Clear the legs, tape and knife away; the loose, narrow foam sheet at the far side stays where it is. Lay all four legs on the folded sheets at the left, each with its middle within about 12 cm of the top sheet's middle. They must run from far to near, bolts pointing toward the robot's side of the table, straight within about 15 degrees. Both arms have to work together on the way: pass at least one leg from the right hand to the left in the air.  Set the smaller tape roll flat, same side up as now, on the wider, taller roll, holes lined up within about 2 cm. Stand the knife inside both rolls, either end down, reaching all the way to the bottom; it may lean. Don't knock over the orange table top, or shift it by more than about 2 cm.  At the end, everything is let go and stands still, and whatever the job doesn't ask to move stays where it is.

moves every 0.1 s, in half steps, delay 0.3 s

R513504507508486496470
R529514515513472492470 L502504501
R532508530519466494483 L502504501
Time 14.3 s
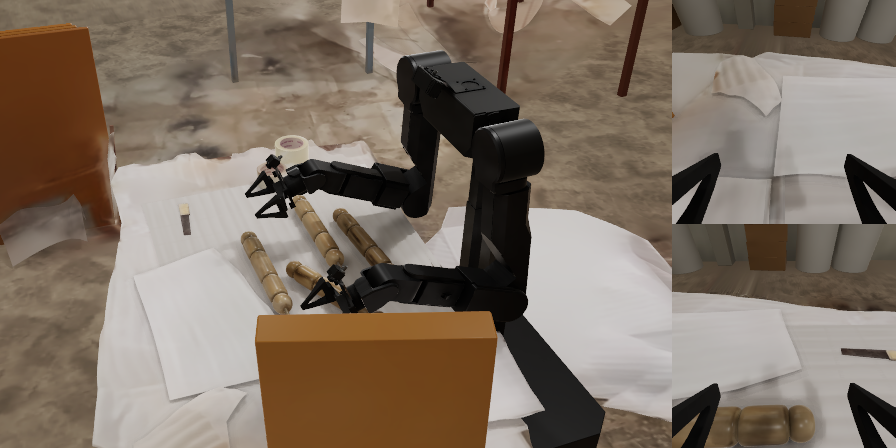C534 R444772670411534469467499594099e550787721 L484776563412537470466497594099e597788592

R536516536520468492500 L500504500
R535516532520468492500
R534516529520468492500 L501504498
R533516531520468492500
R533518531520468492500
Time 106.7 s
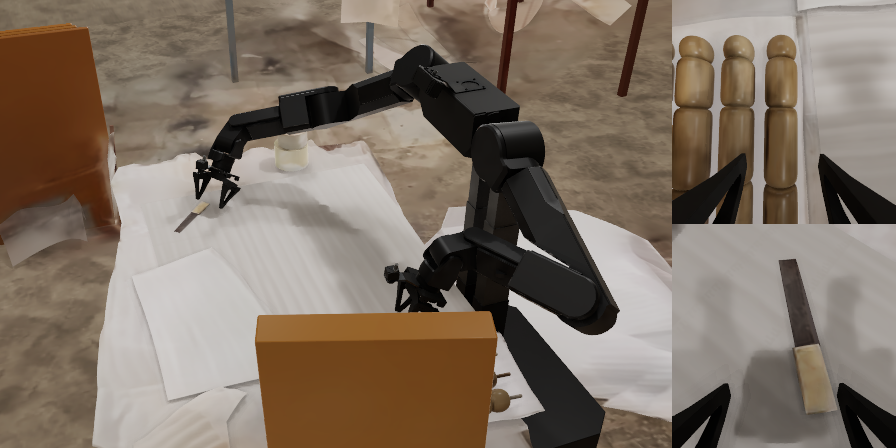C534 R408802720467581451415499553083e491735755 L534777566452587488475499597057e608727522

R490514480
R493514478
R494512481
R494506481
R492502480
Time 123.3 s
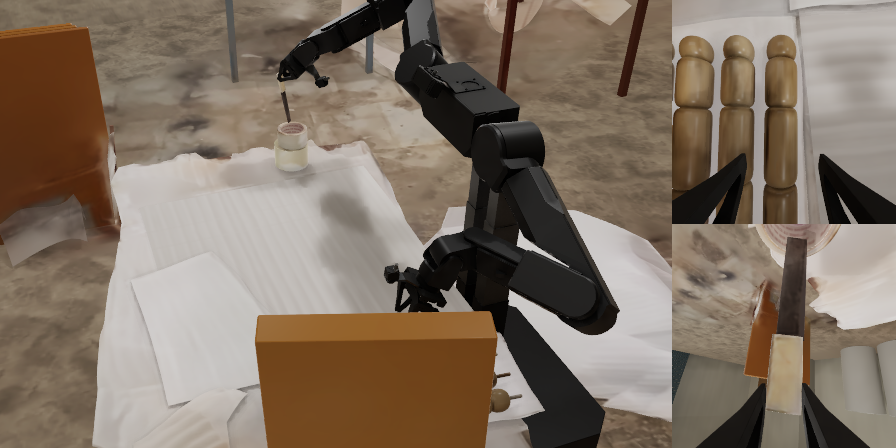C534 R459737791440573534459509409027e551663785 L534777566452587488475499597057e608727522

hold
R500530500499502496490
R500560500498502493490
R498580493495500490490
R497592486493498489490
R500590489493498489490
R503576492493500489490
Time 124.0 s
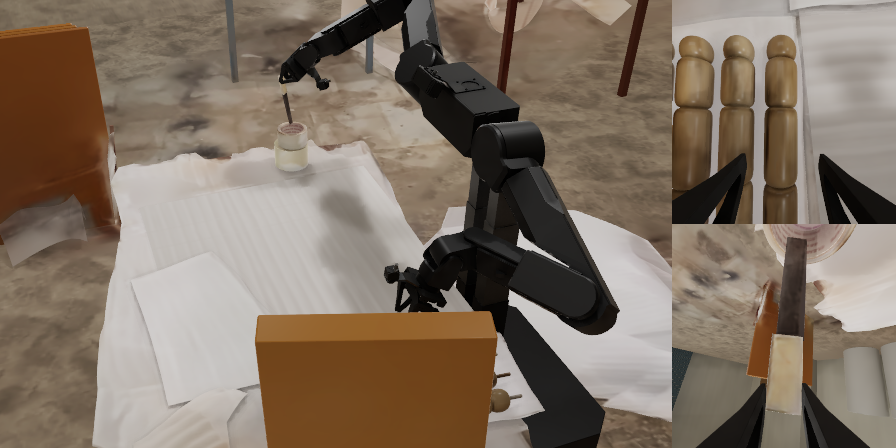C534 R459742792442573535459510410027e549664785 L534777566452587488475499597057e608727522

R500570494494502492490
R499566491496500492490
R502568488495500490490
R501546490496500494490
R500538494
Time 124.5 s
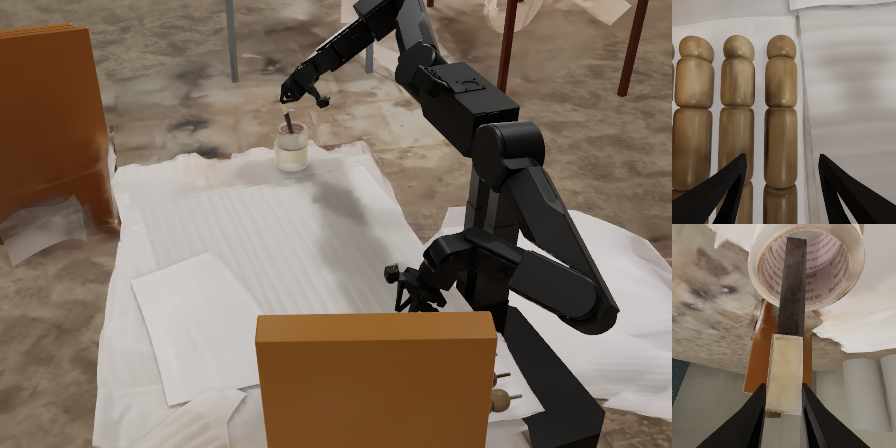C534 R460756792445577533459510409027e542669786 L534777566452587488475499597057e608727522

R500538494498500495490
R501542490496500492490
R498536487496498494490
R500532489
R499530491
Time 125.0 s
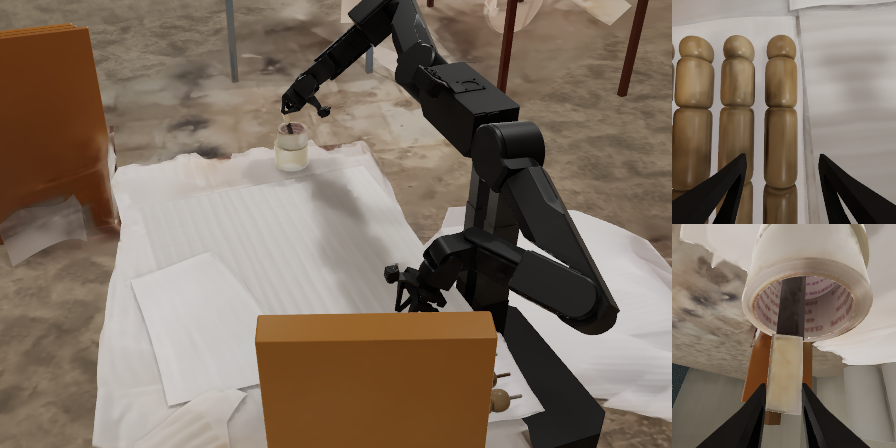C534 R460765792448579533459511409027e537672787 L534777566452587488475499597057e608727522

R499532491
R500532489495500496490
R501528492496500494490
R499520491
R497516490
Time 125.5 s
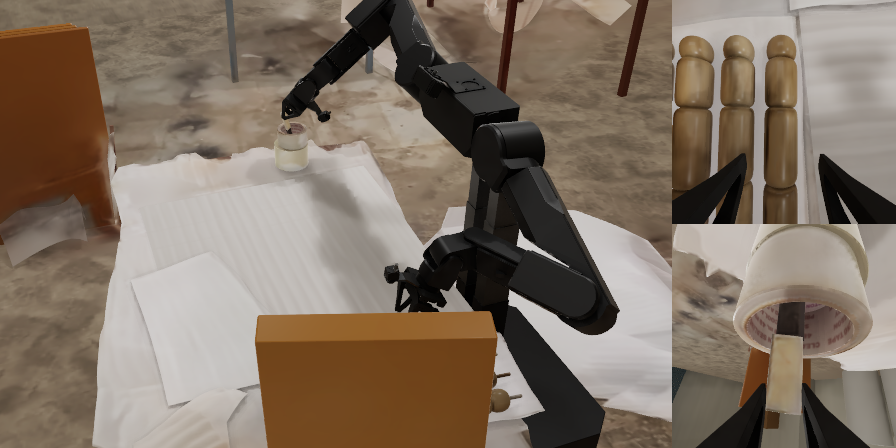C534 R461770791449580531460510409027e534674787 L534777566452587488475499597057e608727522

R497514490
R496514488
R497514490
R496510492
R499504497
hold
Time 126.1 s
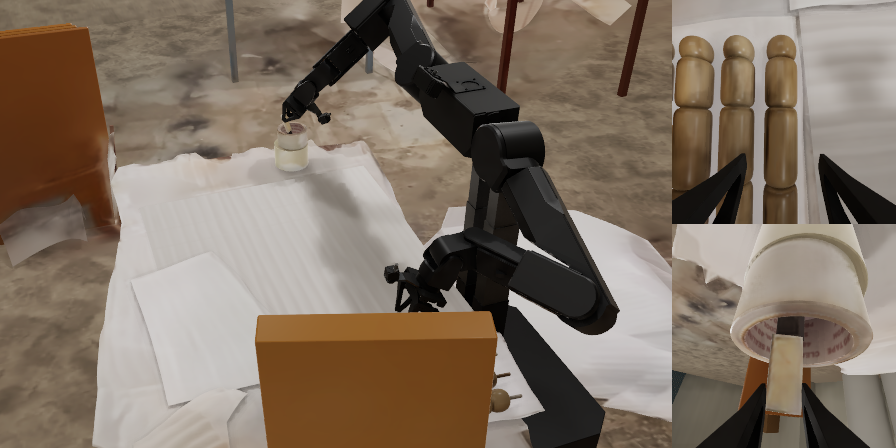C534 R461772791450581531460510409027e533675787 L534777566452587488475499597057e608727522

R499504497
R501502498
hold
hold
hold
R500504500
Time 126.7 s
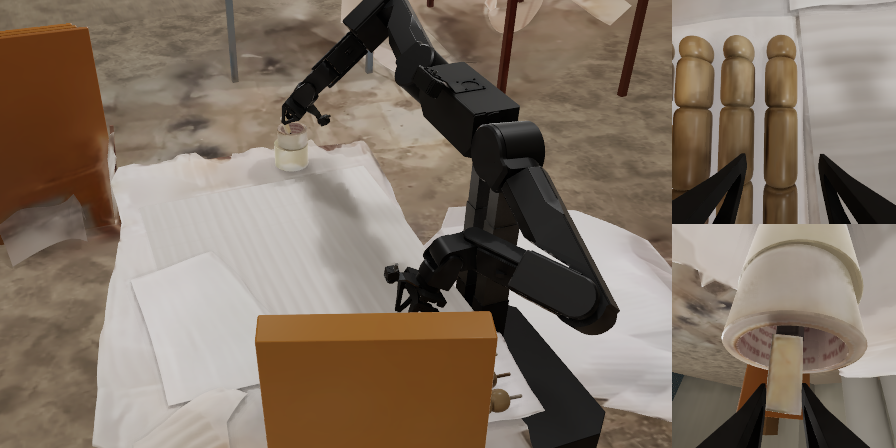C534 R460773790450581530461510409027e532676787 L534777566452587488475499597057e608727522

R500510500
R500508500
R502506501
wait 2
R502502501500500500521
R502502501502500501521
R500502500500500500519
hold
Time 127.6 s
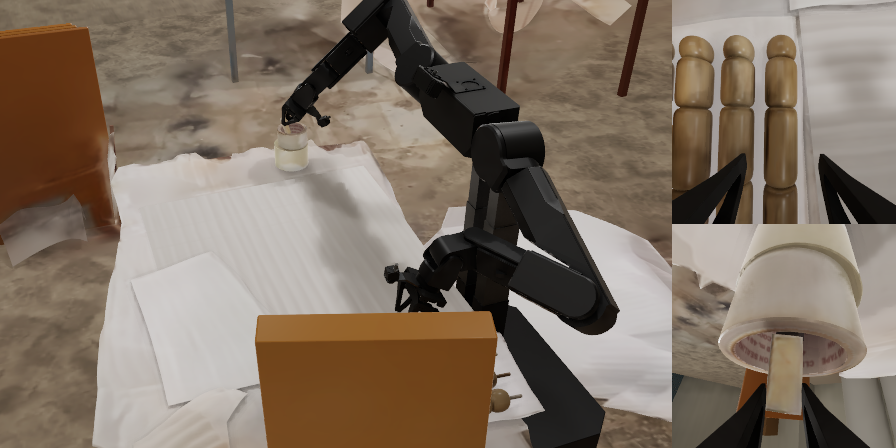C534 R460773790450581530461510409027e532676787 L534777566452587488475499597057e608727522

hold
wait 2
R505468498
R510434495
R510404491
R508390494504500508500
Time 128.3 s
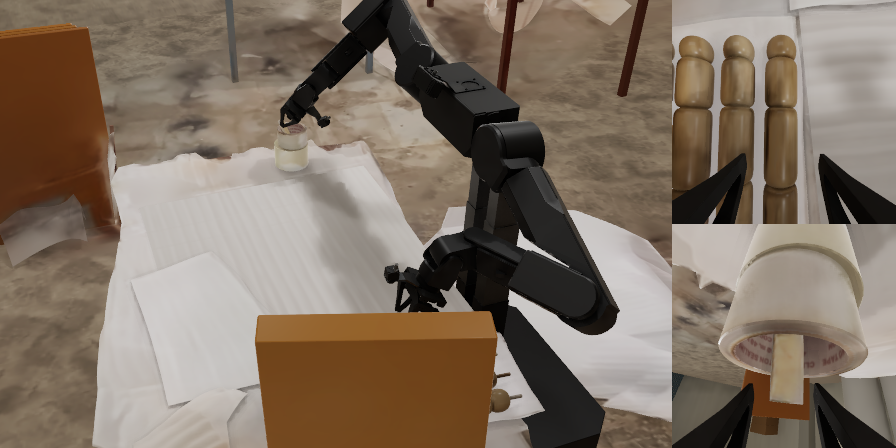C534 R461774790451582530461510409046e533675786 L534777566452587488475499597057e608727522

R508396488502498507500
R506398483500496506500
R503428492502498507500
R497460497502498507500e517476493
R498484495e506488496
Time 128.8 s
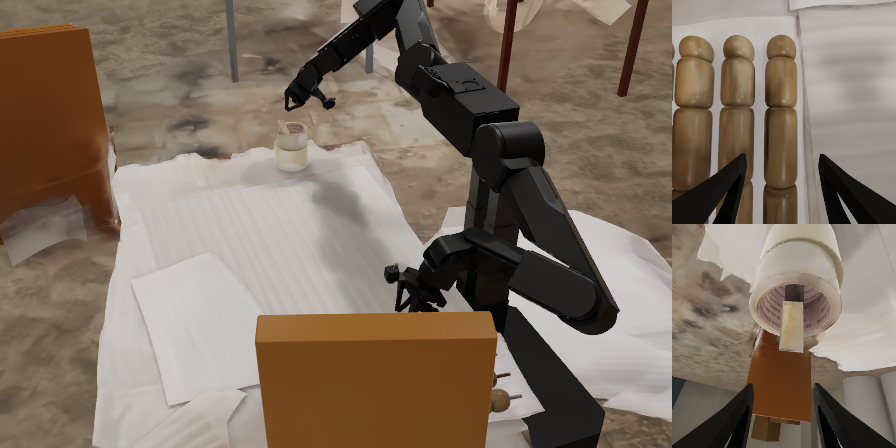C534 R465757788454584529460510409046e542667786 L534777566452587488475499597057e608727522

R502486501
R503486503
R503486503
R502488501
R499492497
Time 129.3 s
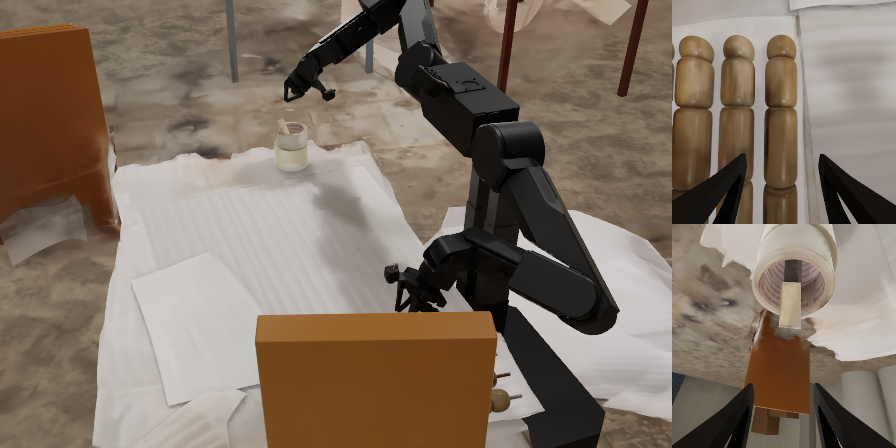C534 R464751788452582530460510409046e545664785 L534777566452587488475499597057e608727522

R499496497
R498496499
hold
hold
hold
